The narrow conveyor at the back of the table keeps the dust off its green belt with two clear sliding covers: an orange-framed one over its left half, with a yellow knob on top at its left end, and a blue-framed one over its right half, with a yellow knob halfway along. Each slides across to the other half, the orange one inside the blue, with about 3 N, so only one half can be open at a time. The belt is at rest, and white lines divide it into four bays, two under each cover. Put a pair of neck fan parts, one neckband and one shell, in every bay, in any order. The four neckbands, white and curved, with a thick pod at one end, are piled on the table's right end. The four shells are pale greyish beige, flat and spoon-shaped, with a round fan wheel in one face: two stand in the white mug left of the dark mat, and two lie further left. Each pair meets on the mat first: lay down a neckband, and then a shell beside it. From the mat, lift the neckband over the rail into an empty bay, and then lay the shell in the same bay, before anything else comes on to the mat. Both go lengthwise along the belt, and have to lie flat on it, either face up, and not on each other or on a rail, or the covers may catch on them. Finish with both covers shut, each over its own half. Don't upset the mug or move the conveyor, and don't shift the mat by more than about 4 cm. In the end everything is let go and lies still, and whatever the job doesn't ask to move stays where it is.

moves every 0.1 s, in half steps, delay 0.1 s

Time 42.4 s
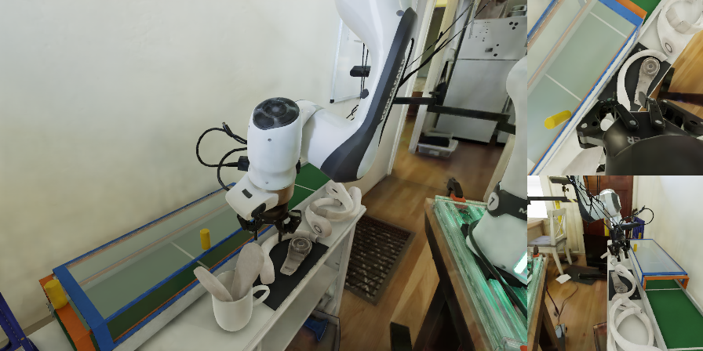C525 R498601373497594534600504497053e567447356

R486558501500490493500
R484548499499492496500
R483534498500494497500
R482524499
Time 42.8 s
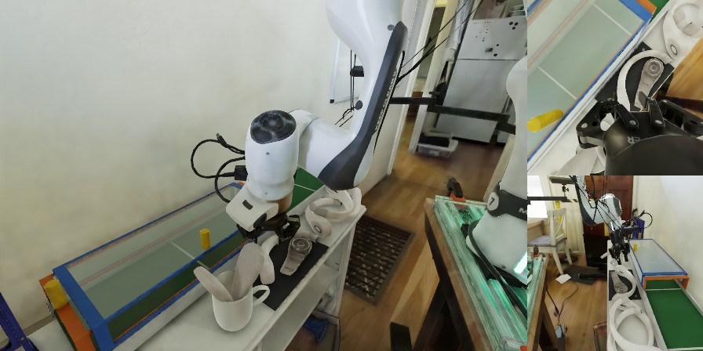C525 R498605374499594535600501502053e564450357

R483520498
R485520497
R488520497
R490516497
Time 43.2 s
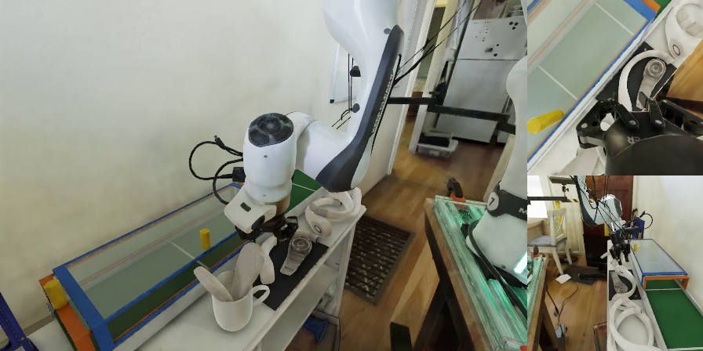C525 R497607374499594535600501502053e563451357

R494510495
R496504495
R498498497
R500496497
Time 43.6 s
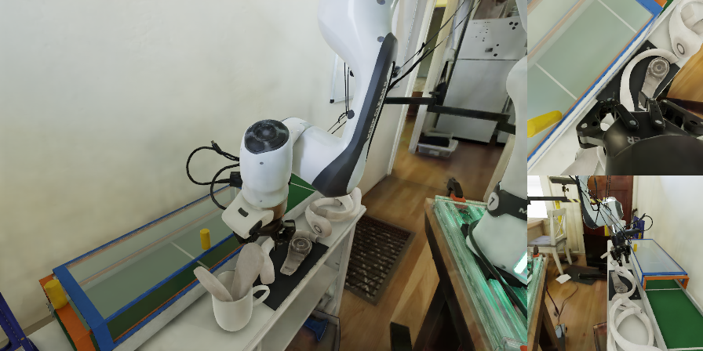C525 R496609374499594535600500504053e561453357

R502494499
R503496500
R503496500
R504496499
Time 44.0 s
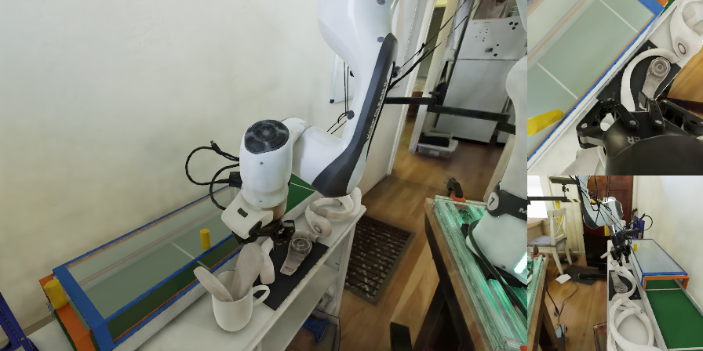C525 R496609373498594535600500504053e561453356

R504496499
R503496498
R504496499
R498522504
R493546510499500498500
R493568518
R491584522
R489582521
R487574520
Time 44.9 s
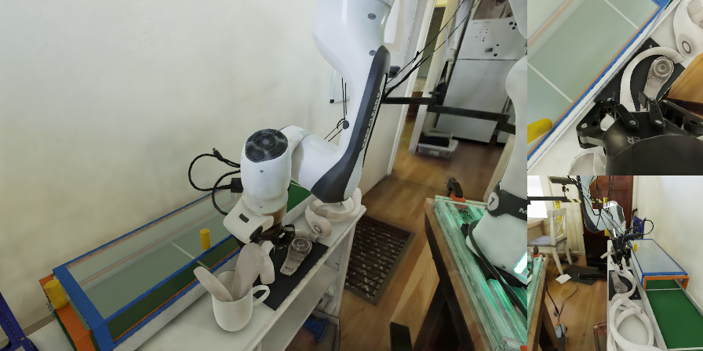C525 R497615376500594534600499504053e558457357

R487552513
R489534509
R491520504
R492514503
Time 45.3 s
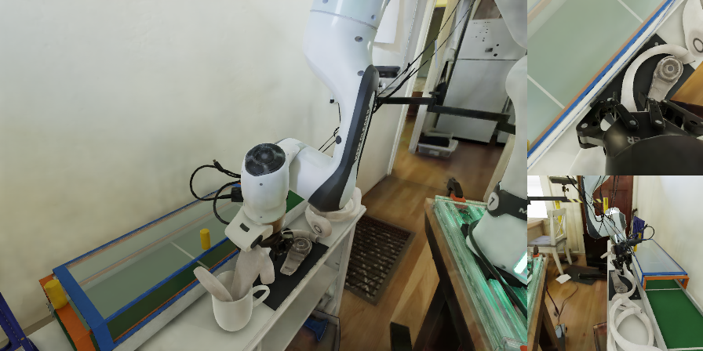C525 R497621378500594533600498505053e555462358

R494514502
R496514501
R496514501501504502460
R497516502501504502460
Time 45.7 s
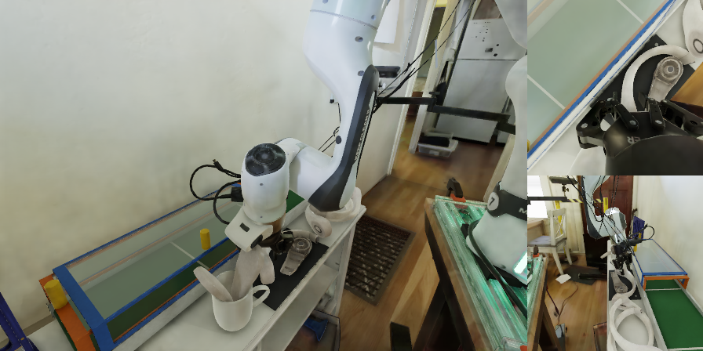C525 R497621378500594534600498505051e555462358

R497516502501504502460
R497516502501502502461
R497516502501502502471
R497516502501502502471
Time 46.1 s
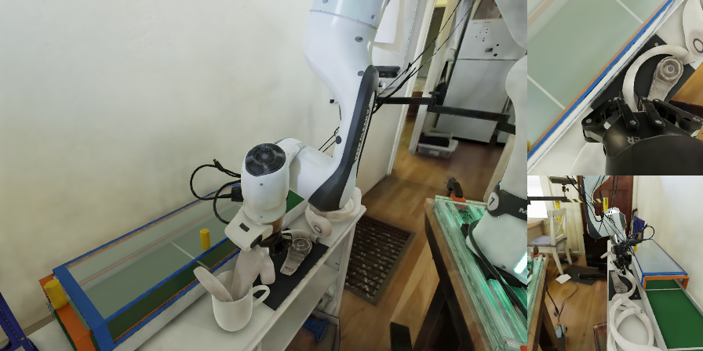C525 R496621378500594534600499505029e555462358

R504500505501502502471
R508484507
R510442507
R512398506
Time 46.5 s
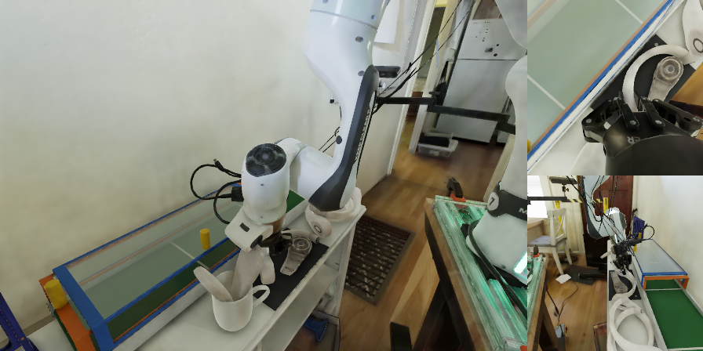C525 R496621378499594534600499504029e555461358

R523356517495520506490
R539326525490540510490
R565328546485560514490
R585344561482572516490
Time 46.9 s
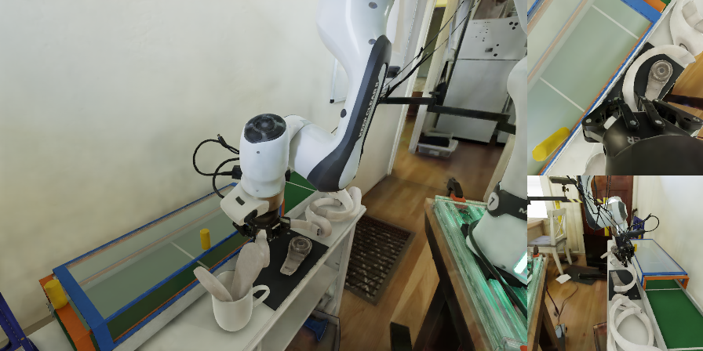C525 R495603381497595530599507487029e566450360

R606380575479582516490
R613412582477588515490
R615442581477594515490
R607458577477598515490
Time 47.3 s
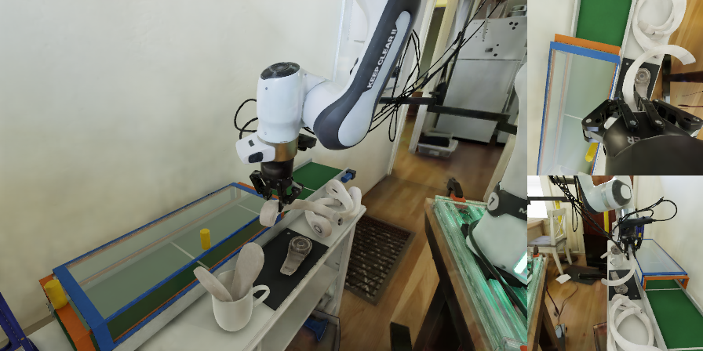C525 R506589393500597522586511451029e579439364

R594468574477602515490
R584470574477604515490
R572472578479604511490
R566472583478606507490
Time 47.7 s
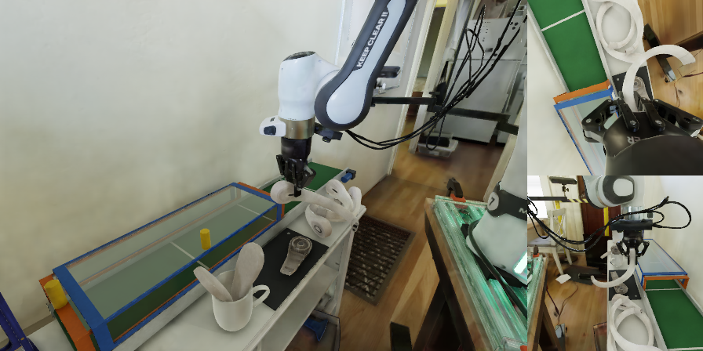C525 R519586407501599510549508413029e587436368

R558472586477606503490
R552470588476606498490
R539470594474606495490
R530472595474606492490
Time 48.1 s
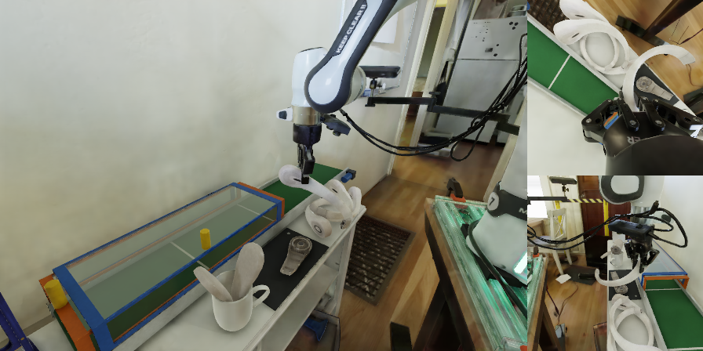C525 R528584422501600499496500400029e591436372

R520478598473606488490
R512484601472606486490
R506492606472604483490
R502498612473602481490
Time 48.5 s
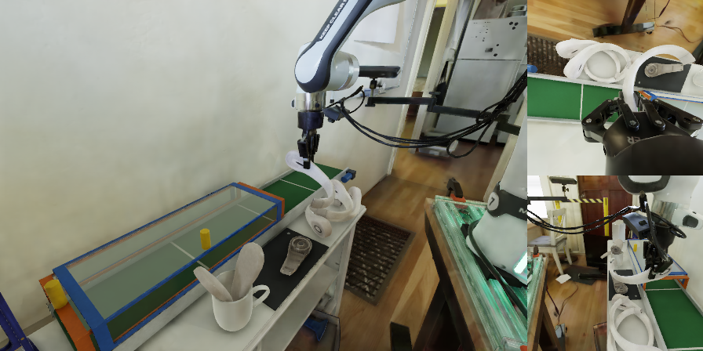C525 R533580438501599488445491417029e591438378

R499512617473598478490
R497524621472596476490
R495556615473590475490
R493584609473586475490
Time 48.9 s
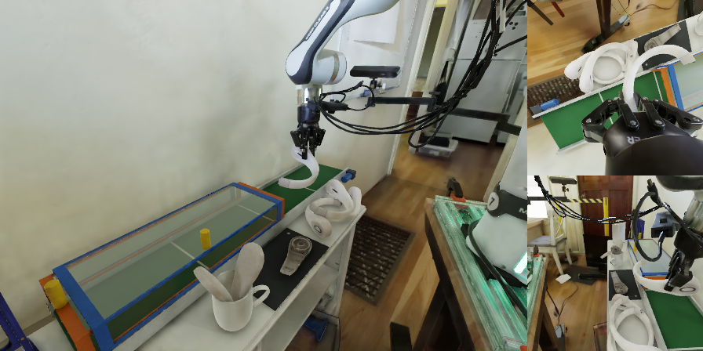C525 R536580456502597478411492456029e585447388

R487608585476568478490
R483622563479550483490
R483608533484530489490
R483586511486516495490
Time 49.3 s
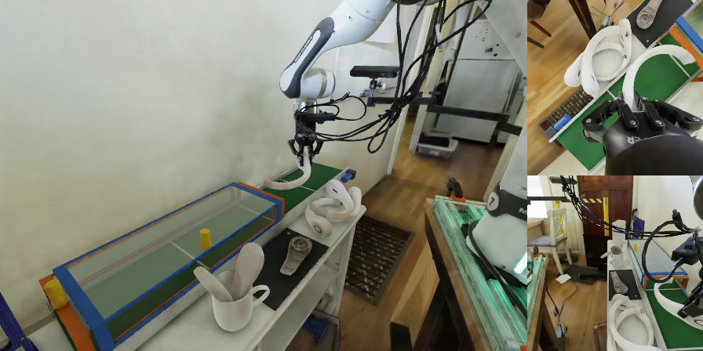C525 R537595469504595470401500488029e578462401

R482546499490510500490
R482512496491506502490
R482492496492506503490
R485486494492506506490
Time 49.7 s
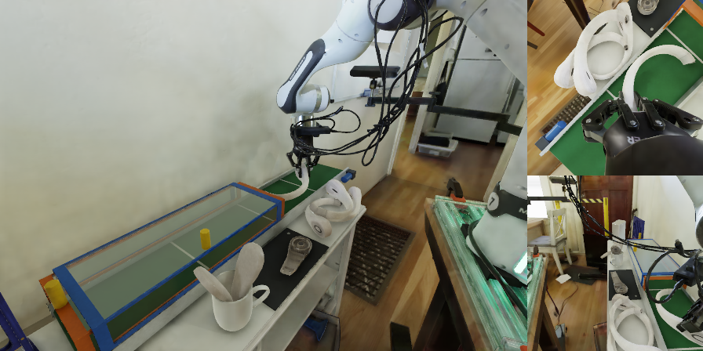C525 R537605471505595469400503492029e575471405

R488488491491504504490
R490490487491504504490
R491490489492504503490
R494494492494502502490
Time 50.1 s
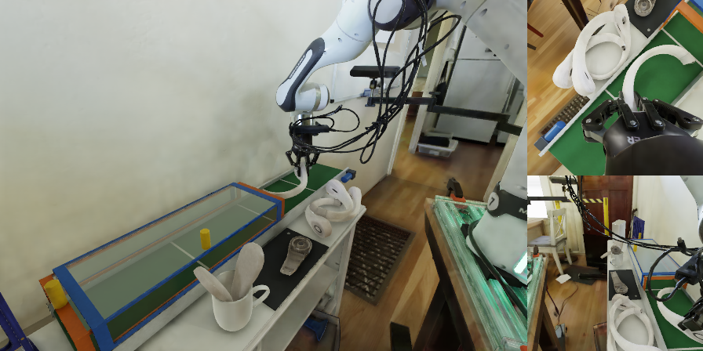C525 R536604471504594467400502493029e575471405

R496496495
R498498497
hold
hold
